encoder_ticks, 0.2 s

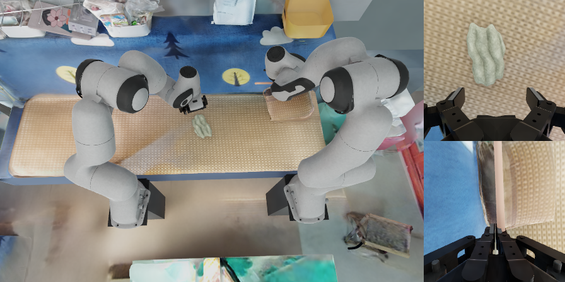R joints 5 15 6 -136 -47 155 102, 529 -315 232, 24 -25 -94, -96 4 -26, 2. L joints -23 29 -10 -131 12 159 75, 428 106 135, -1 -1 -100, -30 96 0, 85. Camera -224 28 1360, 36 -1 -93, -3 -100 0
2102,2218,2117,503,1510,3810,3209,2,1790,2380,1935,559,2186,3856,2902,85

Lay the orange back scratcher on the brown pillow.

2211,2340,2032,581,1285,3787,3467,0,1780,2386,1945,563,2198,3862,2899,85
